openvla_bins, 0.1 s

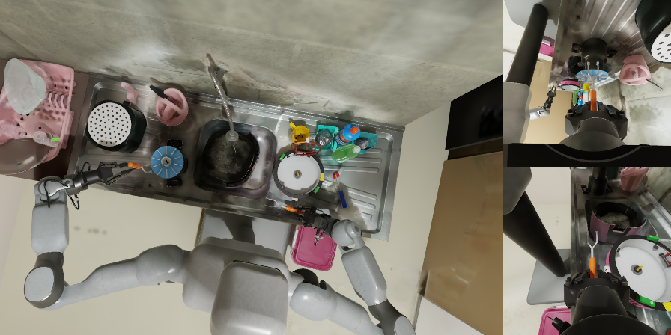R 190 190 1413, -51 -14 85, 28 -96 1, 18. L -455 -4 1223, 87 -27 41, -33 -94 9, 18. Camera 1490, 0 -9 -100

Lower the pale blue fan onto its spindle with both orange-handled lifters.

117 123 117 142 124 105 0 128 128 128 128 128 128 12
